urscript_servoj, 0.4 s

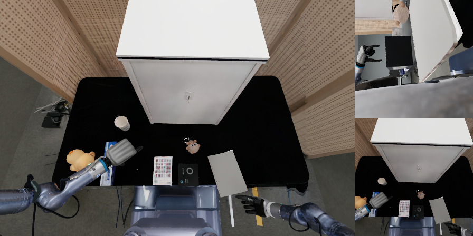R joints 4 -74 15 -74 -33 -25 37, 113 -325 32, 49 85 -17, -9 -14 -99, 42, tips -8 96 118, -21 131 142, -21 85 84, -35 80 71, -51 87 61. L joints -41 -60 8 -113 85 50 32, 303 194 160, -1 1 -100, 71 -71 -1, 91, tips -18 83 133, -13 159 136, 6 84 83, 22 84 71, 39 90 64. Camera 193 -25 891, 38 0 -93, -1 -100 0
servoj([0.0692, -1.2846, 0.2607, -1.2929, -0.5716, -0.4287, 0.6411]) # right
rq_move(144) # right
set_thumb([-0.008, 0.096, 0.118]) # right
set_index([-0.021, 0.131, 0.142]) # right
set_middle([-0.021, 0.085, 0.084]) # right
set_ring([-0.035, 0.080, 0.071]) # right
set_little([-0.051, 0.087, 0.061]) # right
servoj([-0.7095, -1.0485, 0.1420, -1.9750, 1.4762, 0.8722, 0.5539]) # left
rq_move(10) # left
set_thumb([-0.018, 0.083, 0.133]) # left
set_index([-0.013, 0.159, 0.136]) # left
set_middle([0.006, 0.084, 0.083]) # left
set_ring([0.022, 0.084, 0.071]) # left
set_little([0.039, 0.090, 0.064]) # left

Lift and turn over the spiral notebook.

servoj([0.0705, -1.3572, 0.2748, -1.1971, -0.5715, -0.4440, 0.6191]) # right
rq_move(150) # right
set_thumb([-0.008, 0.095, 0.119]) # right
rq_move(0) # left
set_thumb([-0.017, 0.083, 0.133]) # left
set_index([-0.012, 0.158, 0.137]) # left
